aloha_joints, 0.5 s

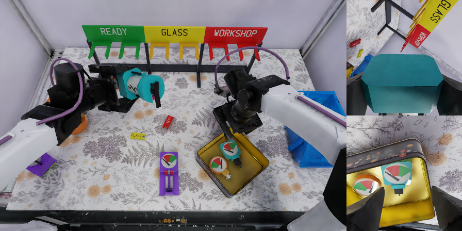R joints 20 102 76 -54 2 -3, 310 -198 81, 18 2 -98, 39 -92 5, 67. L joints -14 82 54 0 16 -105, 402 128 224, 76 -47 -45, 56 13 82, 82. Camera 14 7 708, 50 0 -87, 1 -100 1
[-0.251, 1.429, 0.935, 0.006, 0.286, -1.838, 0.83, 0.349, 1.785, 1.320, -0.939, 0.042, -0.049, 0.68]

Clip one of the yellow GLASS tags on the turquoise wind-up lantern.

[-0.251, 1.429, 0.935, 0.006, 0.286, -1.838, 0.41, 0.121, 1.906, 1.553, -1.053, -0.082, -0.470, 0.52]
